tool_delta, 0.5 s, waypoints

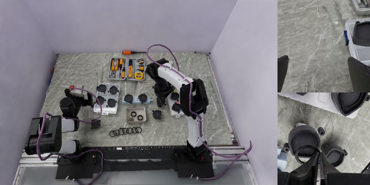R 149 866 478, 37 92 -12, 44 -28 -85, 3. L -312 863 523, 13 18 98, 99 7 -14, 88. Camera 953, 1 85 52, 100 -1 0

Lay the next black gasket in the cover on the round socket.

R513506497491498509497 L500500500500500500500
